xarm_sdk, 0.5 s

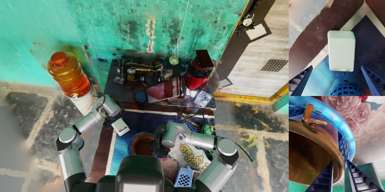R 251 -86 130, -13 24 -96, -56 -82 -13, 31. L 468 184 123, 7 5 -100, 66 -75 1, 103. Camera 25 -50 1274, 50 3 -87, 4 -100 -1
right.set_servo_cartesian([251.0, -86.0, 130.3, -172.4, 13.9, -32.5])
right.set_gripper_position(254)
left.set_servo_cartesian([467.8, 184.5, 123.0, 179.5, -5.0, 41.4])
left.set_gripper_position(848)

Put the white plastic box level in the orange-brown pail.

right.set_servo_cartesian([261.7, -105.2, 208.5, -172.4, 13.7, -32.4])
right.set_gripper_position(263)
left.set_servo_cartesian([467.8, 184.5, 122.9, 179.5, -5.0, 41.3])
left.set_gripper_position(849)
